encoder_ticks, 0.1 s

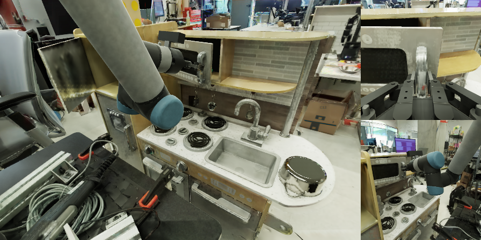R joints -191 -52 120 -228 -88 -1, 690 15 334, 93 -14 -34, -15 -99 0, 17. Camera 163 -341 514, 64 55 -54, 62 -78 -5
-121,1456,3412,-546,1045,2040,17

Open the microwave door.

-64,1434,3475,-583,929,2083,7
